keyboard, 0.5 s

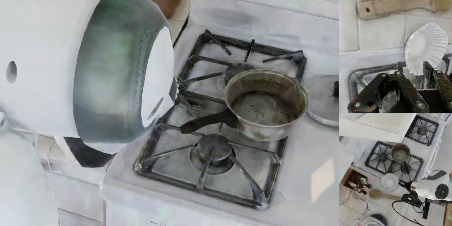R -65 755 743, 12 87 47, 23 -49 84, 40. Camera 852, 1 73 68, 100 -1 0

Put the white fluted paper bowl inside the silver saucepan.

> d4 f41 w21 i2 j5 x1
